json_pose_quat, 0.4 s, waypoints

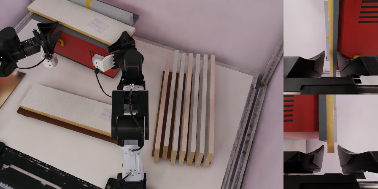R 465 -114 239, 73 69 0, 0 0 100, 45. L 435 144 240, 74 -68 0, 0 -1 -100, 40. Camera -309 -439 1073, 55 18 -82, 31 -95 0
{"right": {"position": [0.465, -0.114, 0.239], "rotation": [0.278, 0.282, 0.650, 0.649], "gripper": 0.045}, "left": {"position": [0.435, 0.144, 0.240], "rotation": [0.283, -0.285, 0.646, -0.649], "gripper": 0.040}}

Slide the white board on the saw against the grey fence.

{"right": {"position": [0.465, -0.114, 0.240], "rotation": [0.276, 0.275, 0.651, 0.652], "gripper": 0.039}, "left": {"position": [0.435, 0.144, 0.241], "rotation": [0.285, -0.286, 0.648, -0.646]}}
